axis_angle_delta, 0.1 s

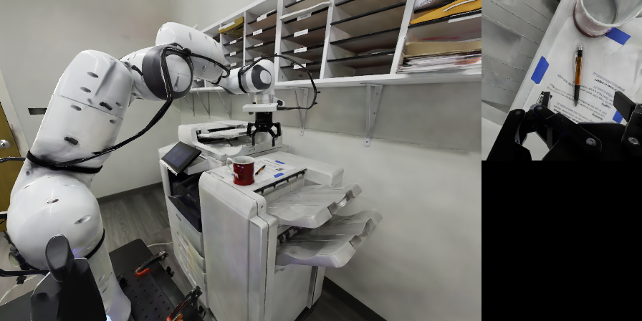R 676 -2 117, -11 -10 -99, -33 94 -6, 88. Camera 5 -466 329, 70 63 -33, 67 -75 0

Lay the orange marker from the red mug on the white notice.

done
